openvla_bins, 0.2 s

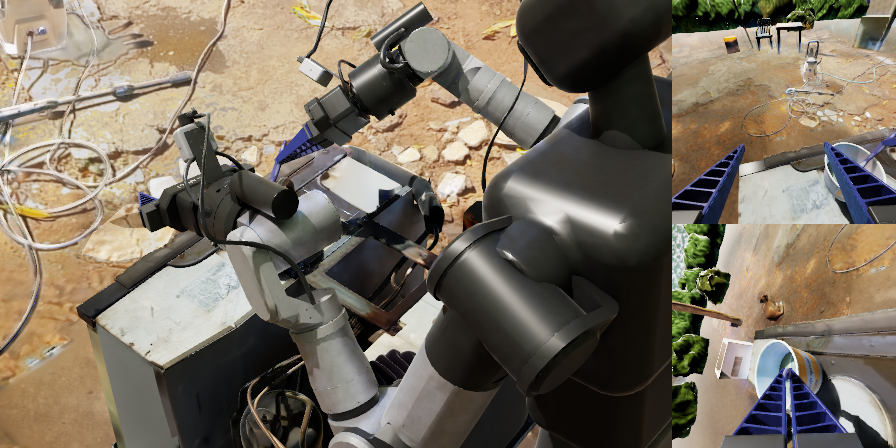R -86 -102 1515, -84 49 22, 33 14 93, 6. L -217 -57 1303, -57 -30 77, 81 -39 44, 94. Camera 1063, 0 -75 -67

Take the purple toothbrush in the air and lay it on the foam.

130 101 108 127 128 123 0 149 135 123 113 153 125 209
